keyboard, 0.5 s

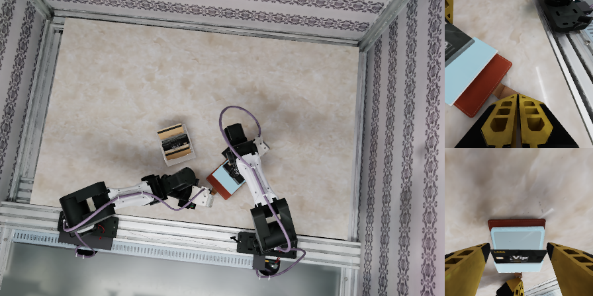R 63 1403 194, 3 100 0, 68 -2 -73, 84. L -58 1434 84, 69 70 -17, -26 1 -97, 0. Camera 1451, 0 98 18, 100 0 0

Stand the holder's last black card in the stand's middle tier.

R> d1 r1 w1 x6 L> s1
